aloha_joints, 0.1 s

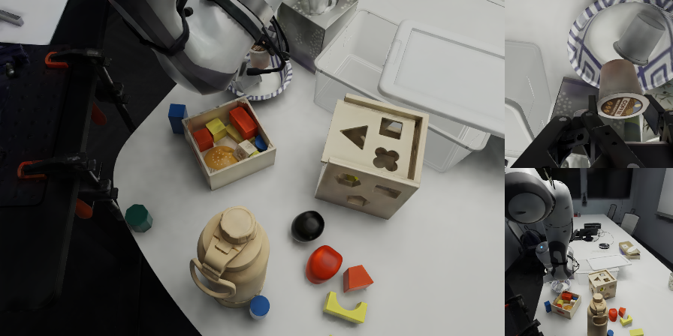R joints -37 50 38 -125 -150 171 78, 489 156 114, 39 32 -86, -79 60 -13, 50. Camera 432 -387 663, 4 45 -89, 100 -7 1
[-0.648, 0.878, 0.662, -2.175, -2.624, 2.992, 1.368, 0.57]

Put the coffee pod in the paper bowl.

[-0.746, 1.132, 0.739, -2.040, -2.641, 2.990, 1.377, 0.12]
